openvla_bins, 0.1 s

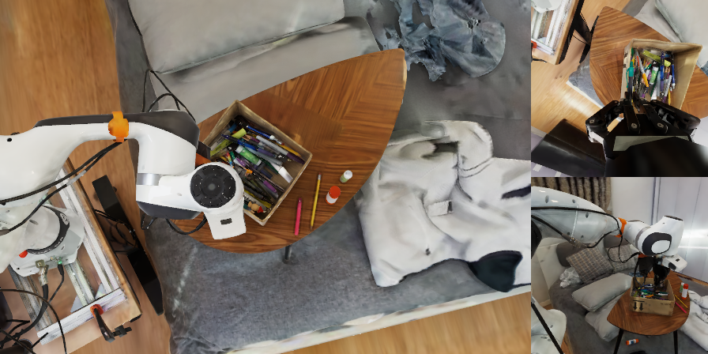R -86 40 1137, -2 7 100, 53 -84 7, 9. Camera 1290, 0 -18 -98

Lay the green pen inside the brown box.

139 118 139 128 122 130 1
